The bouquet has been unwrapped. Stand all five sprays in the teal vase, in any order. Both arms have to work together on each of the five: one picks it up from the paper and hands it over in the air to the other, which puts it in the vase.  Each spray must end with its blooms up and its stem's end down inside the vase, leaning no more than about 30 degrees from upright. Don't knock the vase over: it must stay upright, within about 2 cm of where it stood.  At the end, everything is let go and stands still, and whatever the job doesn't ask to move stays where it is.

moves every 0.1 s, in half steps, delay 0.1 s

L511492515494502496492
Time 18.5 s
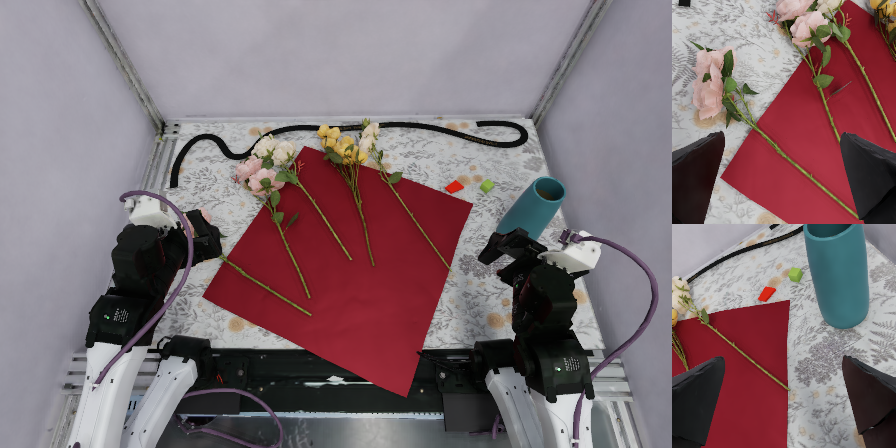C560 R583675339530523592587532463089 L425678347500541591597479509089

L524482528490502495492
L553470564477504490487
L581452592475504488492
L605458612473500488486
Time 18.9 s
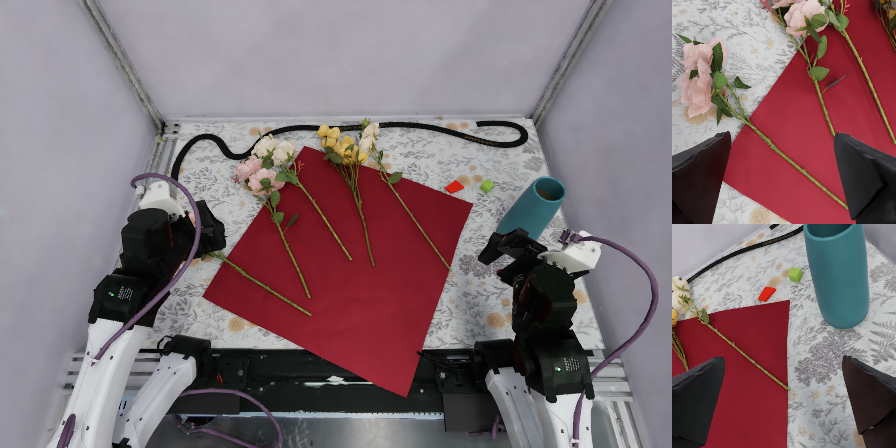C560 R583675339530523592587532463089 L430678353504550586597478508077

L615476618471496490491
L622498607473494492486
L626510599477492494492
L629522584484490497486
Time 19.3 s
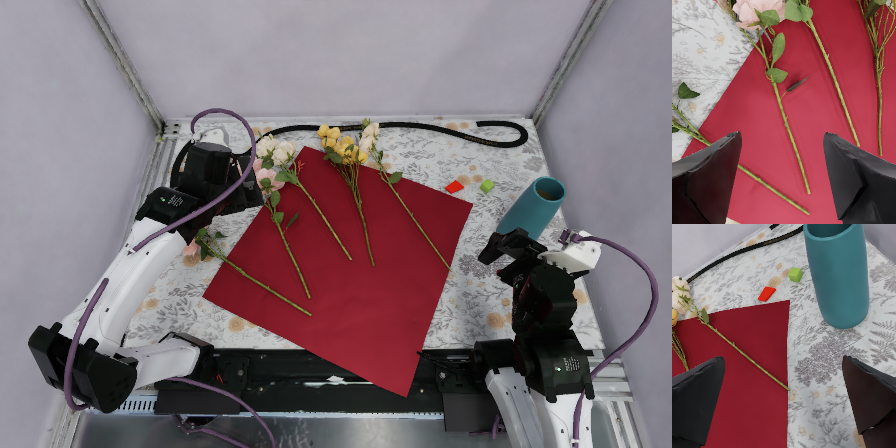C560 R583675339530523592587532463089 L451679372508567574597478509061

L632534576484490499491
L633554562486490503486
L632564554486490505492
L629578538490490507487
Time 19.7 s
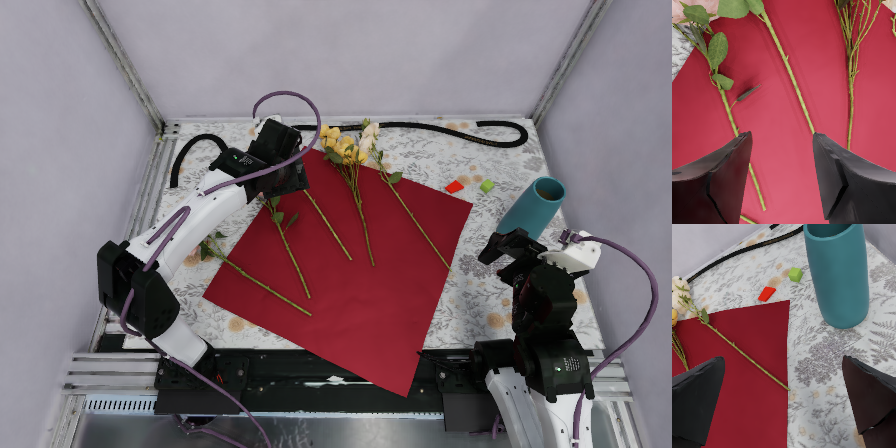C560 R583675339530523592587532463089 L474689384507576565597481511045

L627582532492490507491
L620592519495492508494
L617596513497492508500
L603598504499492508500
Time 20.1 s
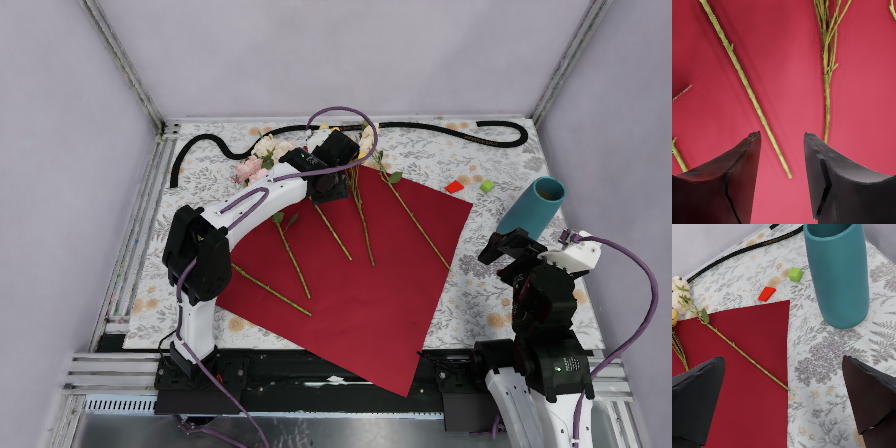C560 R583675339530523592587532463089 L495708388504582558598487513035

L594596499501492508500
L564572499502492506500
L544546505508492503500
L521508510510492499500
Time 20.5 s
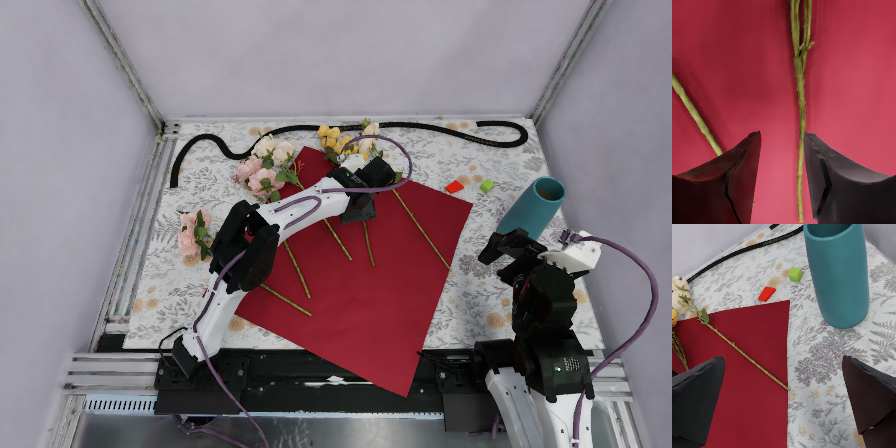C560 R583675339530523592587532463089 L508727385499585553599494513035

L511482519514492497500
L509474517512494497500
L507476515510496497500
L507476514510496499500
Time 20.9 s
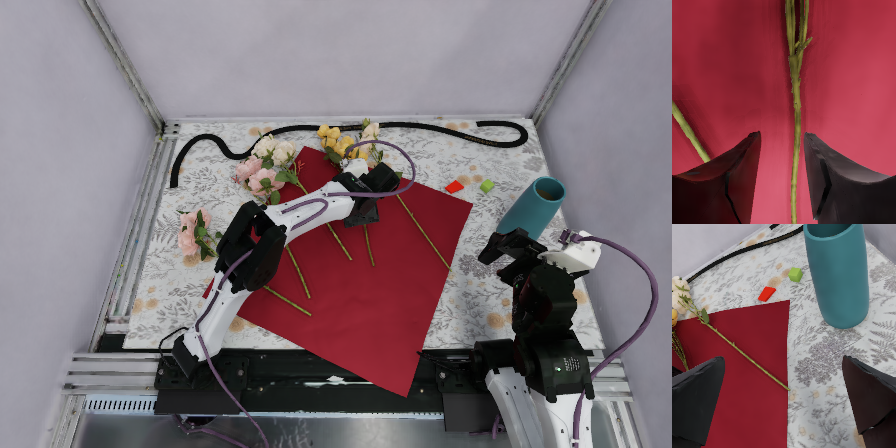C560 R583675339530523592587532463089 L510730385498584553599493515035

L507476514510496499500
L507480512508498499500
L504488506
L502496500
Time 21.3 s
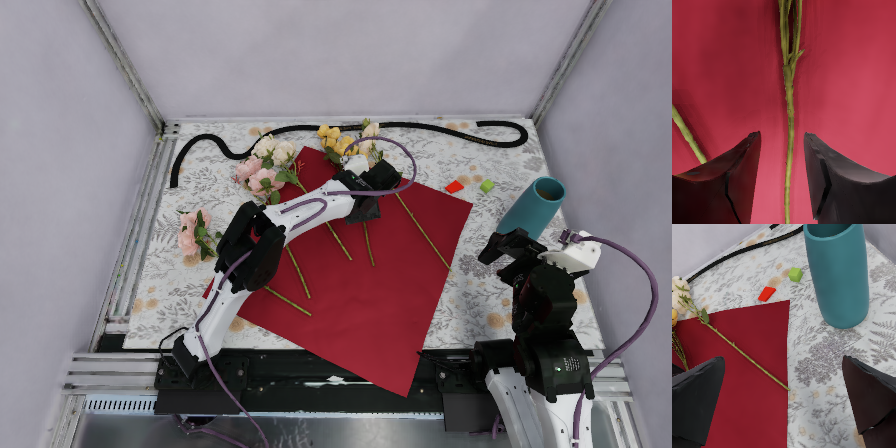C560 R583675339530523592587532463089 L510727387498582556598492516035

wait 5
L498502498
L498502498
L498502498
hold
R498498502 L506516500
R494496504500496500500 L516530501
R490494507500494502500 L518548503
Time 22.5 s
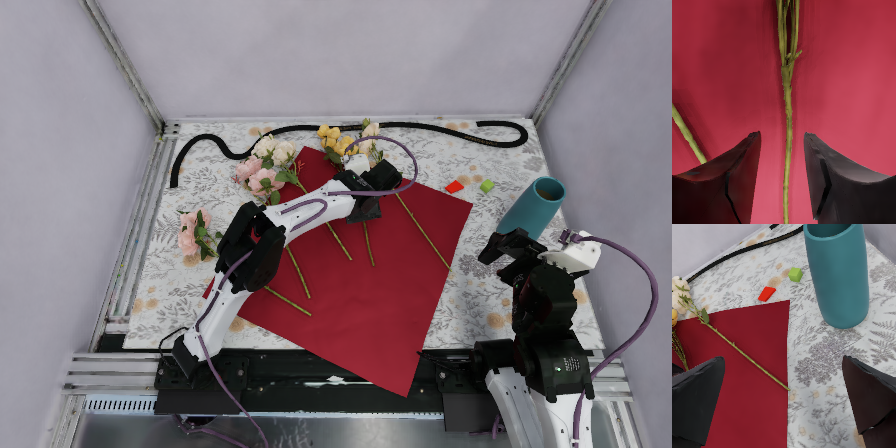C560 R583675339530523592587532463089 L511727387497582557598492516035

R487492509502492502500 L518560503
R479488514502488502500 L514554503502498498494
R475484518502486504500 L510542505504498496494
R470478522504482504500 L506536504504498496492
